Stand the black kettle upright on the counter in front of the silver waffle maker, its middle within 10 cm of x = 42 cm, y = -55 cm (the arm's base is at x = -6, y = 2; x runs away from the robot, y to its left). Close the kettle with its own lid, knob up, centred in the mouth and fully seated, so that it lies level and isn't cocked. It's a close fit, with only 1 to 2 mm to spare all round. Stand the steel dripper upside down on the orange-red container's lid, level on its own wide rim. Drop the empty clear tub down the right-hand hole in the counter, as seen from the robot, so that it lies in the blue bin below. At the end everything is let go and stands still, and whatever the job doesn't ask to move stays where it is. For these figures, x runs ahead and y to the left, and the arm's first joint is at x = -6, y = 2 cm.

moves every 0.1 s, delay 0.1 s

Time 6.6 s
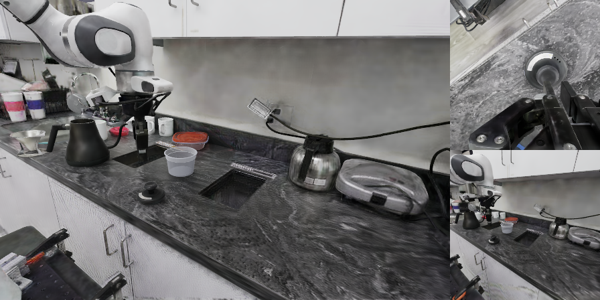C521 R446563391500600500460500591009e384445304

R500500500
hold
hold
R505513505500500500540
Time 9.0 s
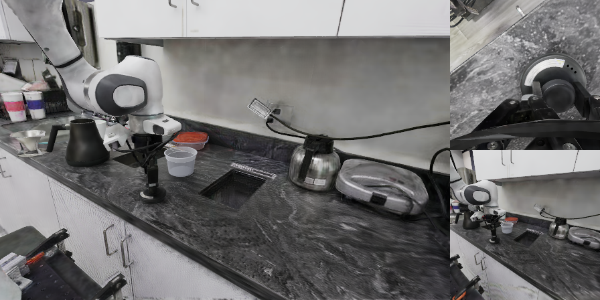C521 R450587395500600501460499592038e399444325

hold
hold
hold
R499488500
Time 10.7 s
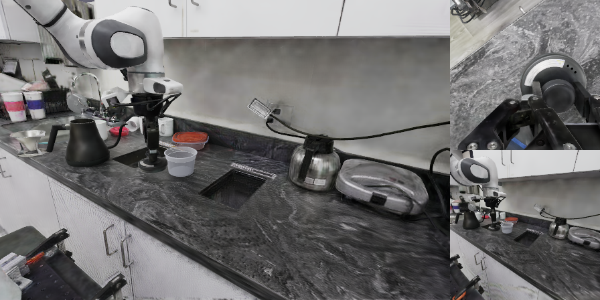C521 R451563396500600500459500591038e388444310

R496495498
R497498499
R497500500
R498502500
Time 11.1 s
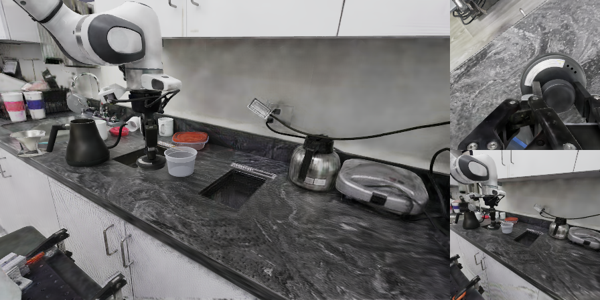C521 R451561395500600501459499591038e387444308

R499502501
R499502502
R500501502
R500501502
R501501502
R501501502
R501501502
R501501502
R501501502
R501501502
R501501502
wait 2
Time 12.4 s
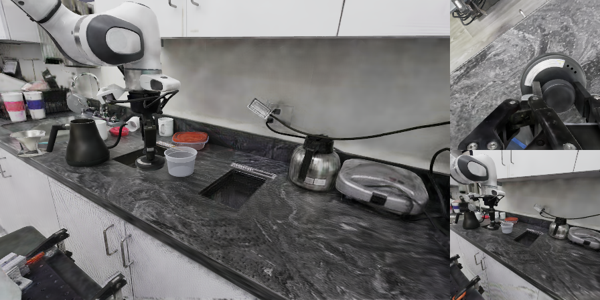C521 R450561395500600501459499591038e387444308

hold
hold
hold
hold
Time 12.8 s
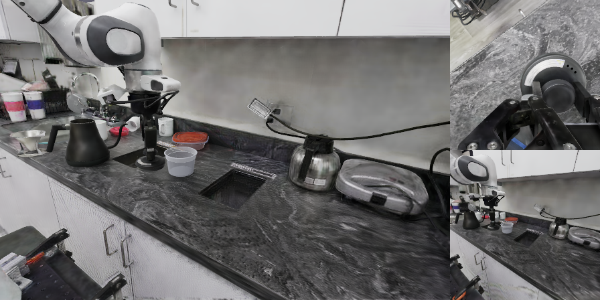C521 R450562395500600501459499591038e387444308

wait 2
R498497506e502500502
R492492521500501500490e507499507
R482485543500502500490e514498516
R468478568499504500490e521497527
R450474588498505501490e525498540
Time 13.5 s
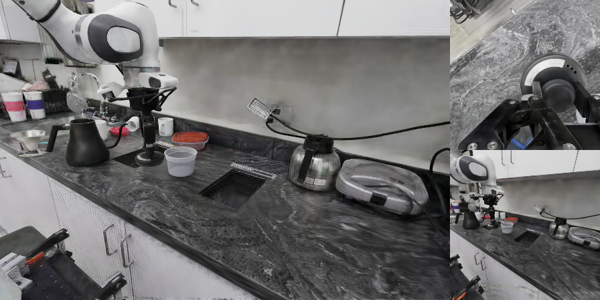C521 R447559402501600503459498591038e388444310

R431472601497505502490e525499552
R414472605496506502490e520502562
R400474602496506502490e512505568
R429484570496505501490e507505553
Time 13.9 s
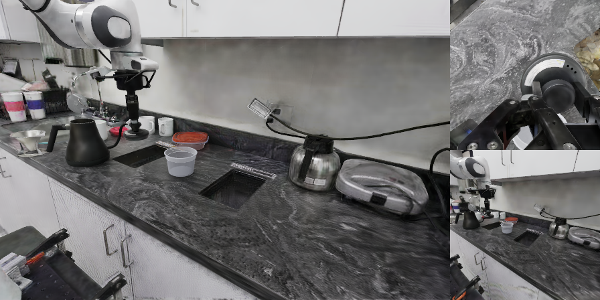C521 R425550431500600504462496593038e394443320

R424486562496505501490e501508552
R422487553496506500490e496510549
R413485550496506500490e491511548
R416487541496505500490e489511543
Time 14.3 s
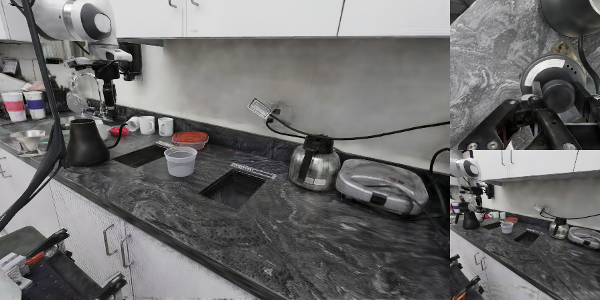C521 R398546451499600504466496594038e393445333

R440491528496504499490e490510533
R473495516496504499490e493507522
R499498508497504498490
R512498503497503498490
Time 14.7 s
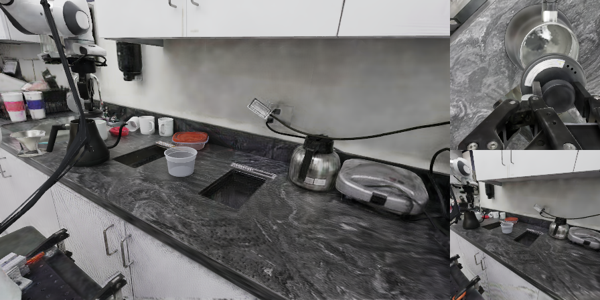C521 R376543459498600503467497594038e391447342

R513498500497503498490
R510497498498502498490
R507498498498501499490
R506498498
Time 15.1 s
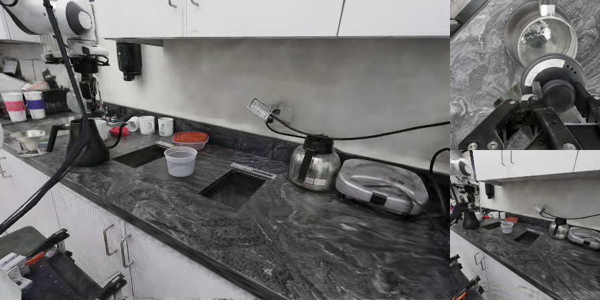C521 R378543460498600502469498595038e391447343

R504499499
R503500500
hold
hold
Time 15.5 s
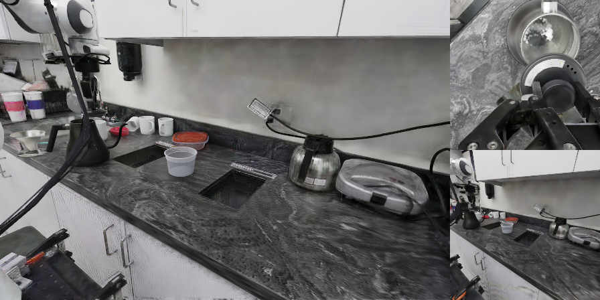C521 R379543460499600501470499595038e391448343

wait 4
R491500496
R482501494
R482501493
R480502492
R482503491
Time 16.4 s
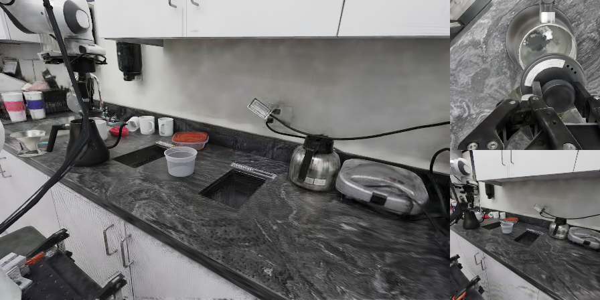C521 R375543459499600501469499595038e390448344

R484503490
R486504490
R491504491
R494506492
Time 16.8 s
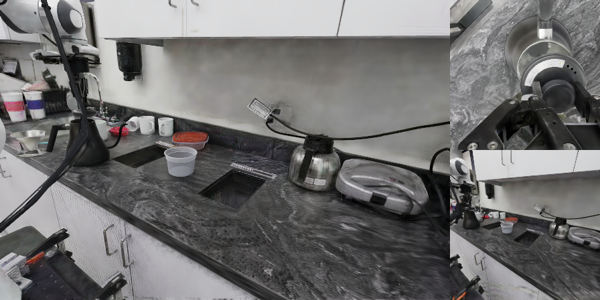C521 R370543458499600500469499595038e389448343

R497508493
R497510493
R497512494
R497511496
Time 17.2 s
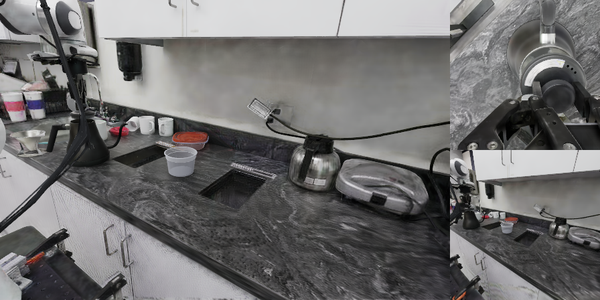C521 R369545457499600499469501595038e389448343

R497509497
R498506498
R498504499
R498503499
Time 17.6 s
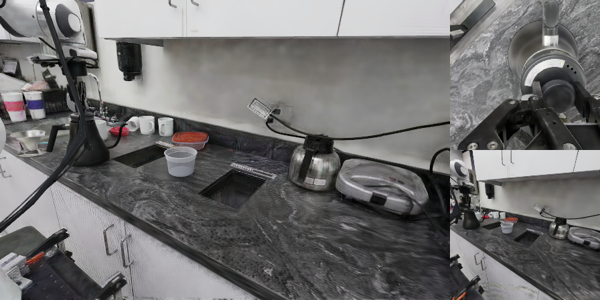C521 R369546457499600499469501595038e389448344

R498503499
R499503498
R500502497
R501500497
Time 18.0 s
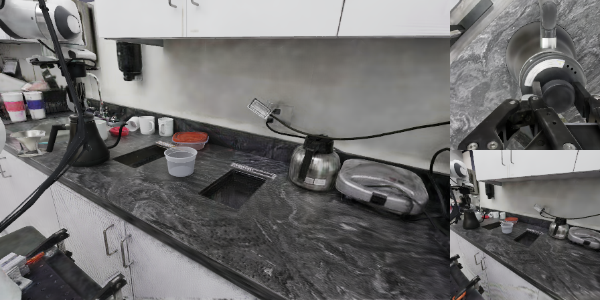C521 R368548457499600500469500595038e389448344

R502498497
R503496498
R502496498
R501498499
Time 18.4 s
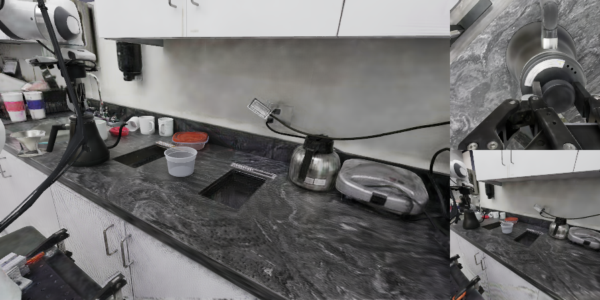C521 R368548457499600501470499595038e389447343

hold
hold
hold
hold
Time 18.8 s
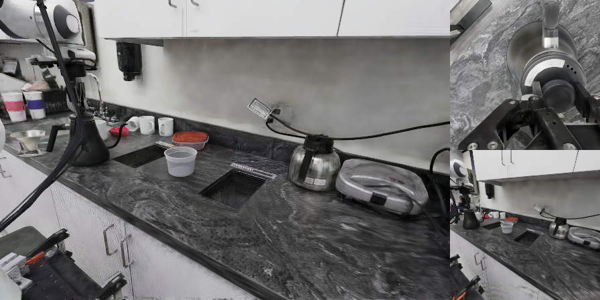C521 R368547456499600501470499595038e389447342

hold
R500503501
R500505501
R500507501
R500509502
R499510502
R499511503
R500512503
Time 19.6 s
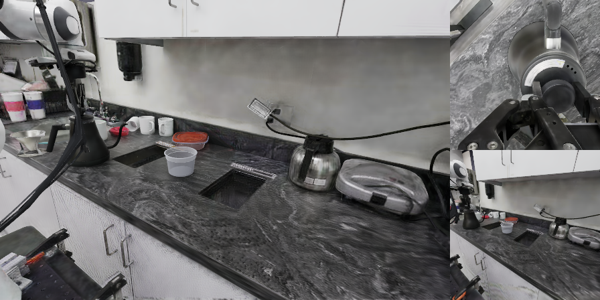C521 R369548456499600501470499595038e389447342

R500513502
R500510502
R500508502
R500505503
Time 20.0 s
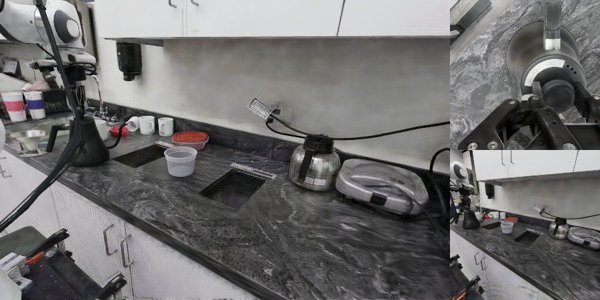C521 R368550456499600501470499595038e389447343

R500504503
R500504503
R500504503
R500504503
R500503503
R500503503
R500503503499500500528
R500503503499500500528
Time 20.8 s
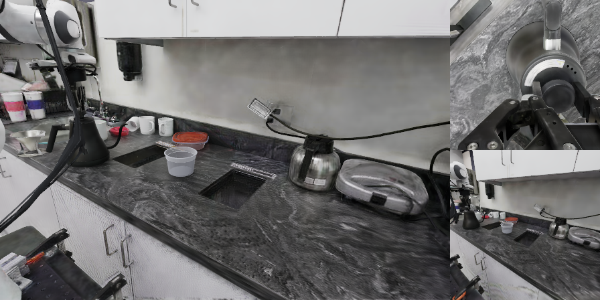C521 R368550456499600501470499595038e389447343

R500503502499500500528
R499502503500500500521
R499497503500500500512
R499495502
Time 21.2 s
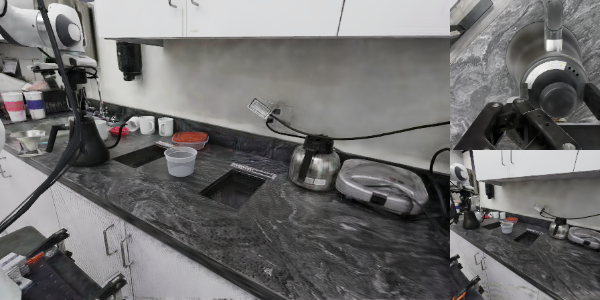C521 R369553456499600500470500595065e389448344

R500494500
R500496498
R500498497
R500499496
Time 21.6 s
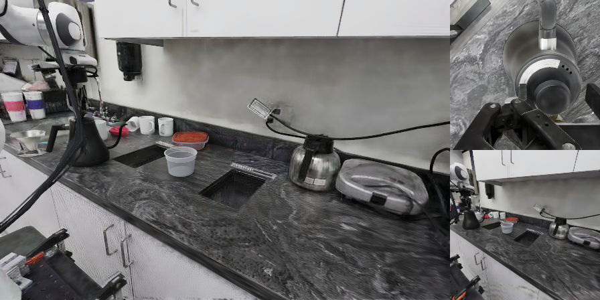C521 R368552457499600501470499595067e389448345

R500499496
R500499497
R500499497
R492490495502500494506
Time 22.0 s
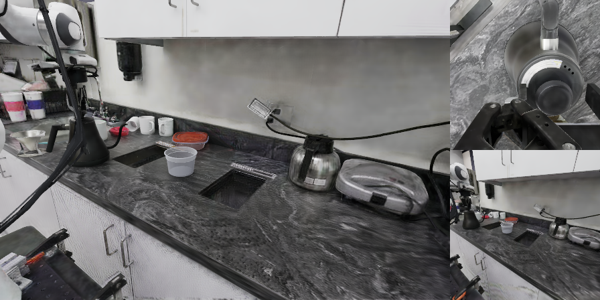C521 R368552457499600500470500595067e389448344

R484481493504500489506
R470486488506500483505
R459495484508500481500
R466502486506500486500
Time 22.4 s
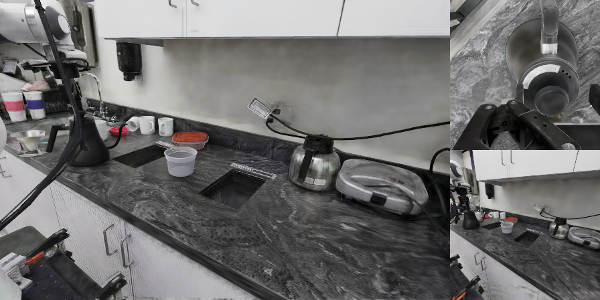C521 R364548456511599503468500595073e387448343

R471517486506500487500
R478528487505500486500
R483530490505501487500
R491539495503500492500
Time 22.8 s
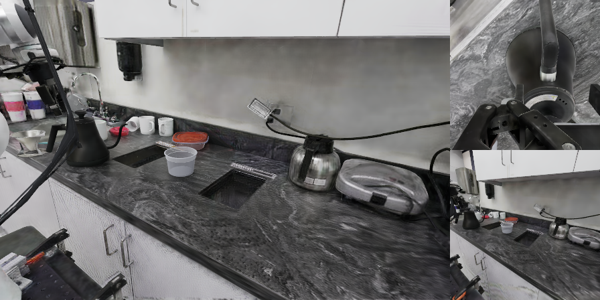C521 R355551452527596510467500595073e384448342

R502543500502500496500
R509540504
R511535506
R509529506
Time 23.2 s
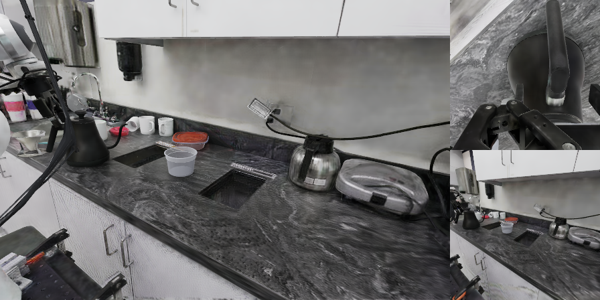C521 R355561451533594510467501595073e382449346

R508525505
R504519503
R501514502
R499509501502500502460
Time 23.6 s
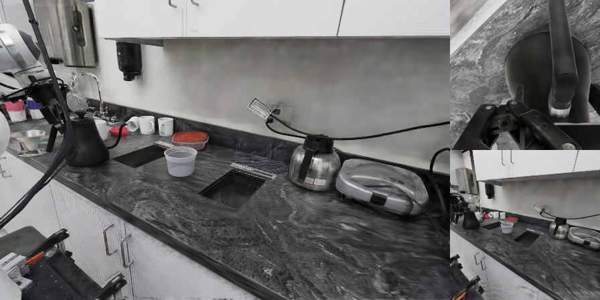C521 R358566452534594510468501595073e382450349

R499507501502500502460
R499507501502500502460
R499507501502500502460
R500506500501500501460
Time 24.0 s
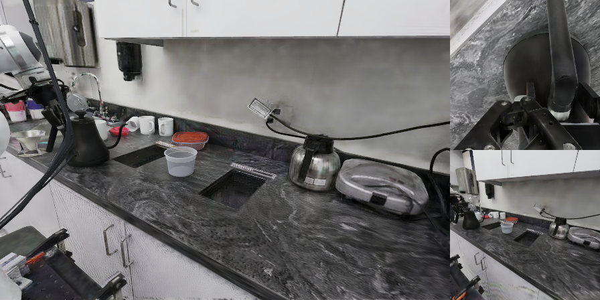C521 R357567452533594511468501595046e382451349

R501505500501500501460
R501503500500500500469
R502501500500500500478
R502501500500501500481
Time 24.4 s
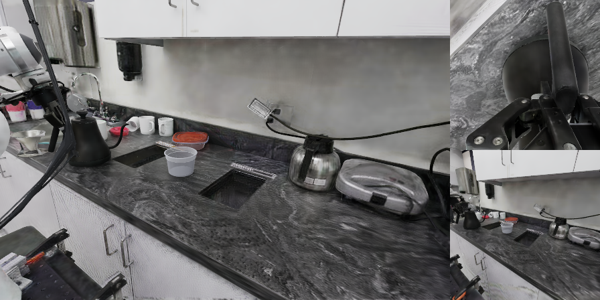C521 R357568452532594512467499595020e382450349

R502501500500500500481
R501501500500500500481
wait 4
R503486490
R506472480
R509452468
R511432458
R508435464
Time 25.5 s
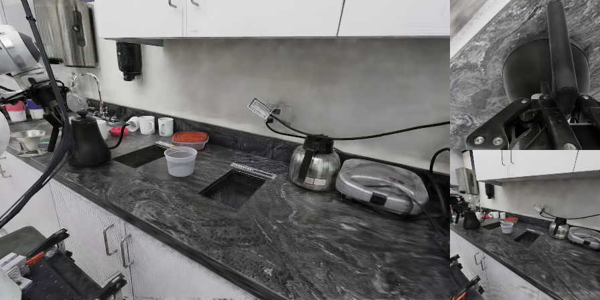C521 R359566449533594511468500595020e383449345

R506426459
R505423455
R501438462
R502434459
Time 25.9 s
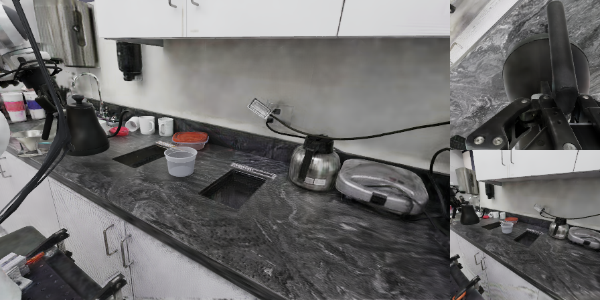C521 R363550441533594512470499595020e387445331

R503430455499498501490
R500442463498498501490
R497455472499497502490
R494470482499497502490
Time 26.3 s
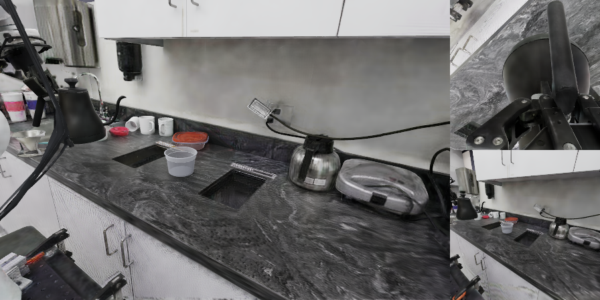C521 R365537432534593512471499596020e390443319

R493480488498497502490
R493483490498497501490
R492483492498497501490
R493482494499497501490
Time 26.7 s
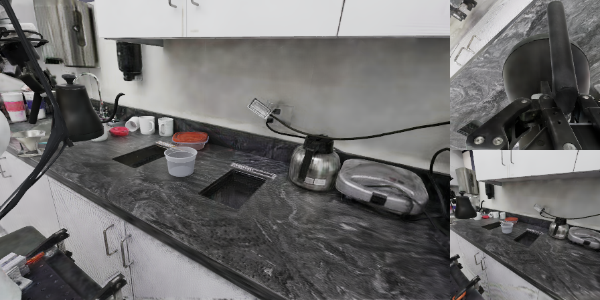C521 R366535429533594512470499595020e391443315

R494484496
R496488499
R499495501
R500500502
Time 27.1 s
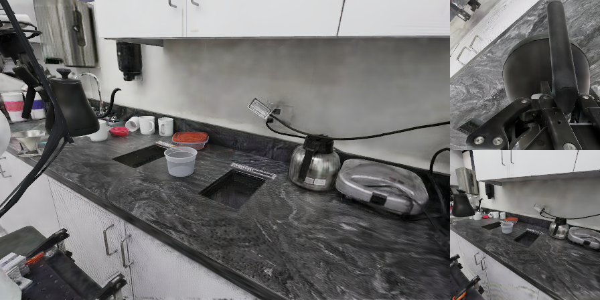C521 R364530428532594512467499595020e392443313

R500503503
R500504503
R500504503
R502504504e498500505
R508504506499500501490e498500505
